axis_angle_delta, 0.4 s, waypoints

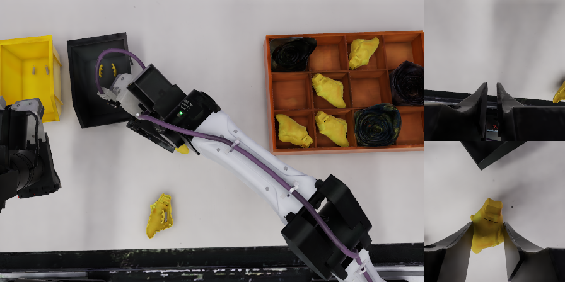R 338 85 54, 18 40 -90, 89 -45 -2, 39. L 228 289 125, 26 4 -96, 16 -99 0, 12. Camera 155 -8 863, 19 0 -98, 0 -100 0

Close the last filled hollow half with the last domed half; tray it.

right position: -4.3 0.5 3.1; rotation: 0.14 -0.02 -0.99 23.7; gripper: 0.0
left position: 0.0 0.0 0.0; gripper: 1.1
